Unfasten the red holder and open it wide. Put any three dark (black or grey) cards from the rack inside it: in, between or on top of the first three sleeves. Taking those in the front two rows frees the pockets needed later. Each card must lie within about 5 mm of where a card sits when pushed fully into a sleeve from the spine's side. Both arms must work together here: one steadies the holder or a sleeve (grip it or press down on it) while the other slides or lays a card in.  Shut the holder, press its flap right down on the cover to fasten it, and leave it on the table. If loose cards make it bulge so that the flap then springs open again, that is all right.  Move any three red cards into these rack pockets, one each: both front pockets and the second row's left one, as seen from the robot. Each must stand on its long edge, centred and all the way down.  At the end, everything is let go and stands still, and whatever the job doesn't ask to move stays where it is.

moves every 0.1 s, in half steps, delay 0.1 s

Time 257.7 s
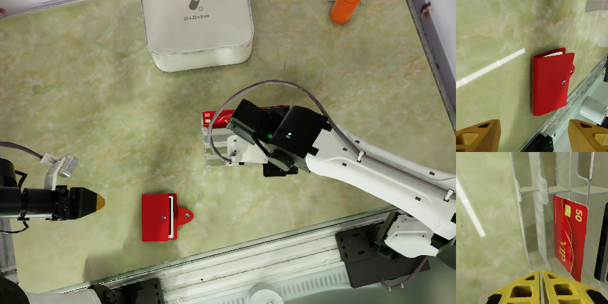C581 R528681276501600510495490599000 L435685250572569502569428505049

R498508498
hold
hold
hold
hold
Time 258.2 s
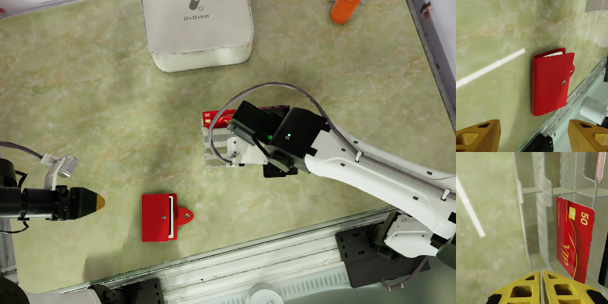C581 R528683276501600509494491599000 L435685250572569502569428505049

hold
R500498508512498501520
R498494516527498500520
R498488528541498501514
R494476538554498504500
R489466547557498509500
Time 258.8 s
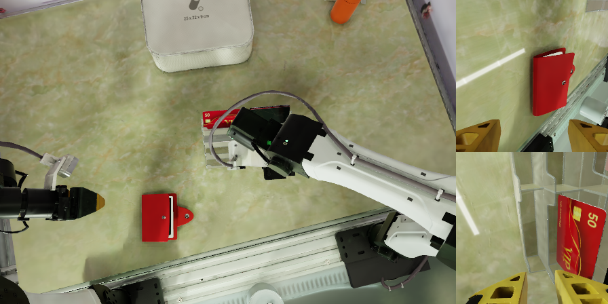C581 R529686276503599515492485598019 L435685250572569502569428505049

R488460553557502513500
R487460548546504513500
R488464542537504510500
R488468536528504511500
R491470533523504509500
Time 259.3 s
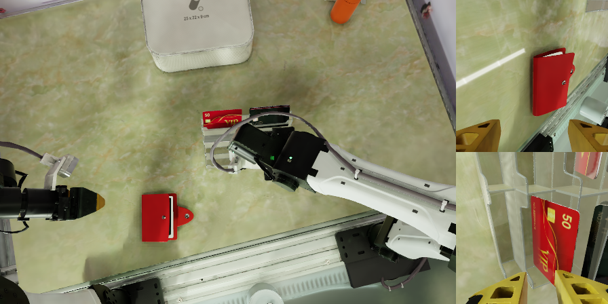C581 R529686281502594534490466593019 L435685250572569502569428505049

R493474529519502508500
R495478530517502506500
R496482528515502505500
R498480526516502504500
R501480523514504503500
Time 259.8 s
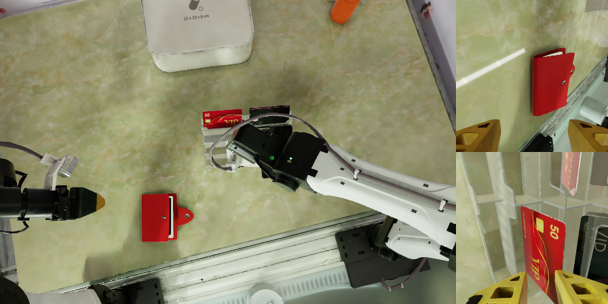C581 R527686282499593538490463592019 L435685250572569502569428505049

R503480521514504503500
R504480519512504501500
R504480519512504501500
R504480519512504501500
R502480517512504503500
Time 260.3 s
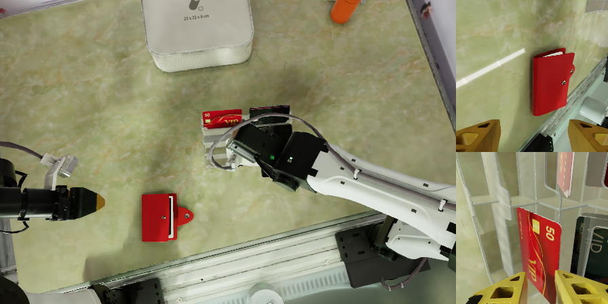C581 R527686283499592539490461592019 L435685250572569502569428505049

R499482512509502504500
R498484508507502504500
R497486503
R498490502
R498494500
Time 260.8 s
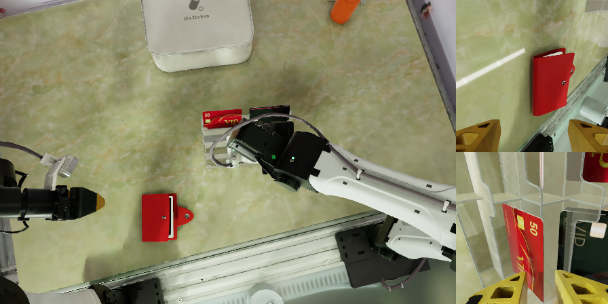C581 R527685285499590543491457590019 L435685250572569502569428505049

hold
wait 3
R498504500
R498506502
R498510502
R498516502
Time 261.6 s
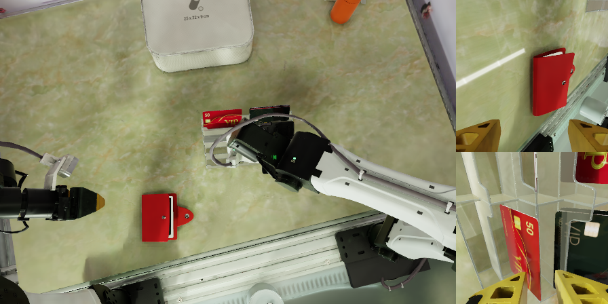C581 R527684286498590544491456589019 L435685250572569502569428505049

R500522500
R502528498
R505530497
R505532497
R505528497
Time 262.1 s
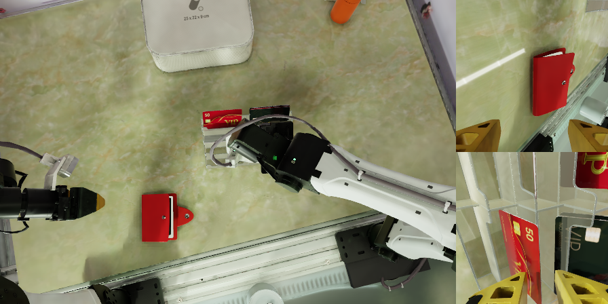C581 R526685286497589545492455589019 L435685250572569502569428505049

R505526497495502497500
R505522497495502495500
R505522497495502495500
R505522497495502495500
R505522497495502495500
R505522497495502495500
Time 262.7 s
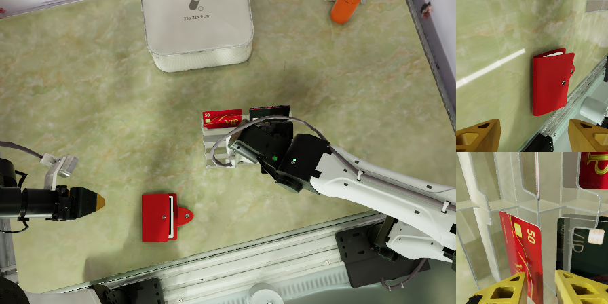C581 R526686286497589545492455589019 L435685250572569502569428505049

R505520497495502497500
R503514497
R502506498
R498504498
R498504498
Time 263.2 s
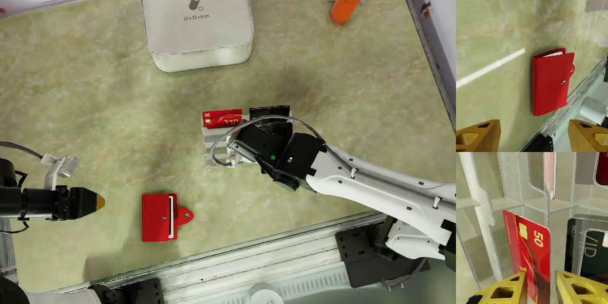C581 R527688286499590544492456590019 L435685250572569502569428505049

R498504498
hold
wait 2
R499500494
R500500490
R499500485496500499500
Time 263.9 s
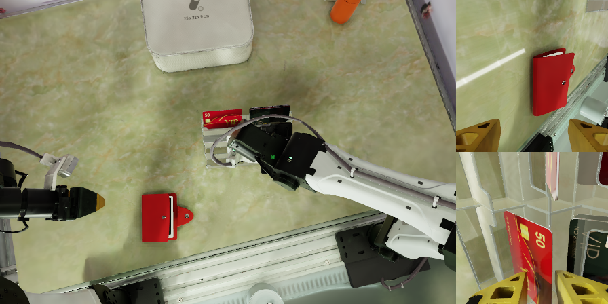C581 R527688286499590543493457590019 L435685250572569502569428505049

R498500481492500498500
R499498475484500498500
R500498471478498497500
R499496467472498498500
R495490468470498497500
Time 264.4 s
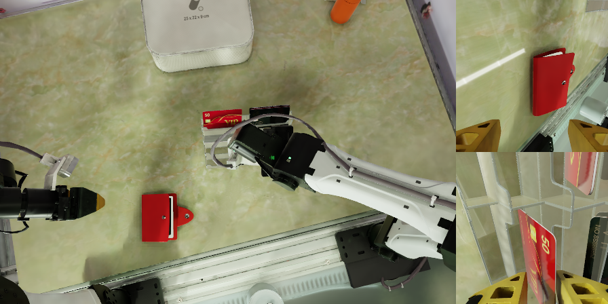C581 R528690283499593537494463593019 L435685250572569502569428505049

R497488479478498499500
R499488485486498499500
R501488488492498498500
R500486492
R499486496
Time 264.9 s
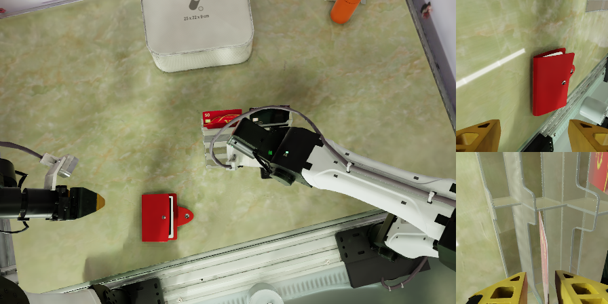C581 R527691280499596527494473596019 L435685250572569502569428505049

R498486498
R497484503498498500481
R498486510498498500481
R500492510500498498494
R507500504
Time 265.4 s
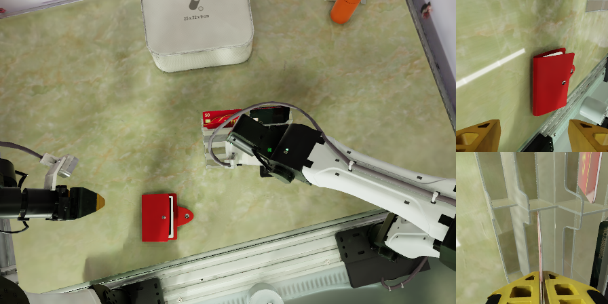C581 R527688281499596527494473596000 L435685250572569502569428505049

R505488497
R504472493
R503454488
R501438486
R502436482494498501500
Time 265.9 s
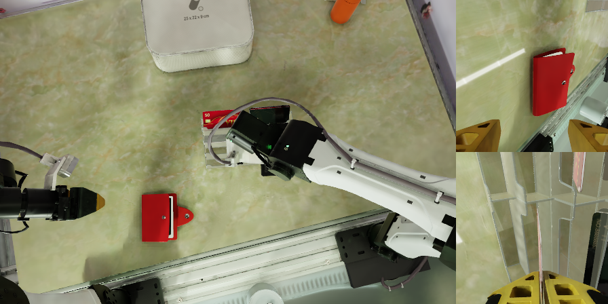C581 R527686280501597525494475597000 L435685250572569502569428505049

R503436476485498501500
R502460474477498501500
R506486475471498500500
R508506475474498498500
R510518484480498498500
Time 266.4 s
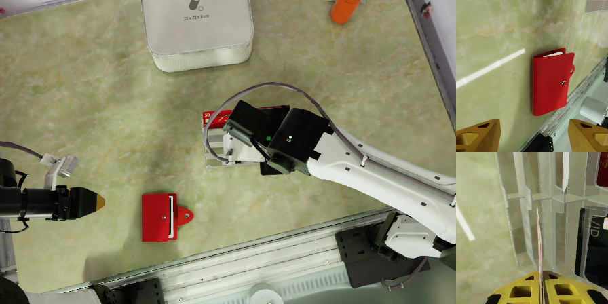C581 R526678278500599516495484599001 L435685250572569502569428505049

R505520487488496497500
R502520492492494498500
R503524495495494497500
R505526495497494497500
R505524495498494498500
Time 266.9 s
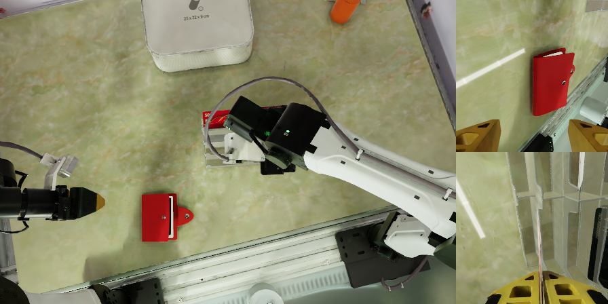C581 R526680277500600510496490599001 L435685250572569502569428505049

R505520497498494498500
R502516498
R502514498
R502514498
R502514498
R502514498
